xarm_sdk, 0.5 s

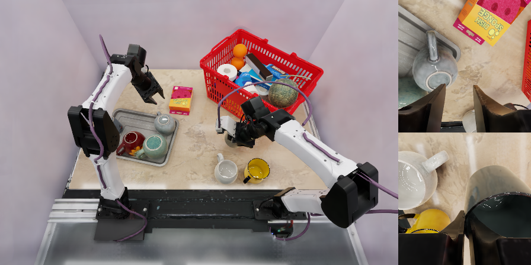R 234 -146 142, 16 43 -89, 98 -18 9, 6. L 432 186 172, 30 -21 -93, 49 -80 34, 36. Camera -108 11 855, 48 0 -88, 0 -100 0
right.set_servo_cartesian([234.0, -145.6, 142.4, 174.0, -26.7, 82.2])
right.set_gripper_position(55)
left.set_servo_cartesian([431.8, 185.5, 172.0, 160.0, -8.0, 34.5])
left.set_gripper_position(355)

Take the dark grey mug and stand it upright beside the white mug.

right.set_servo_cartesian([226.2, -165.4, 120.6, 178.7, -12.1, 84.4])
right.set_gripper_position(3)
left.set_servo_cartesian([433.9, 204.1, 137.8, 177.5, -11.7, 30.5])
left.set_gripper_position(350)
